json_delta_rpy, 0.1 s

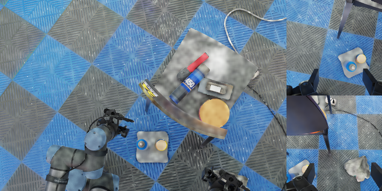R 378 -296 320, 47 -1 -88, -1 -100 1, 87. L 325 189 177, 31 2 -95, 17 -98 3, 70. Camera 319 -59 1617, 13 15 -98, 53 -84 -6

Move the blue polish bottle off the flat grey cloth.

{"left": {"position": {"x": -4.3, "y": -13.1, "z": -26.6}, "rotation": {"roll": -0.1, "pitch": 1.7, "yaw": 1.0}}}
